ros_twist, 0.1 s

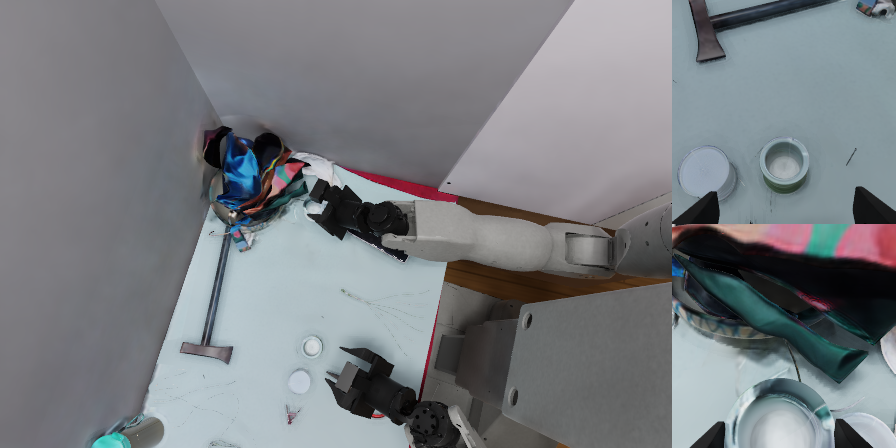R 555 -200 108, 78 -13 -61, -16 -99 0, 47. L 405 110 169, 79 -14 -60, -17 -99 0, 61. Camera 428 52 966, 8 -25 -96, -95 -30 0

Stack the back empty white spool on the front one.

right_twist: {linear: {x: -0.018, y: -0.055, z: 0.001}, angular: {x: 0.00, y: 0.01, z: -0.16}}
right_gripper: {position: 0.002}
left_twist: {linear: {x: 0.000, y: 0.000, z: 0.000}, angular: {x: 0.00, y: 0.00, z: 0.00}}
left_gripper: {position: 0.062}
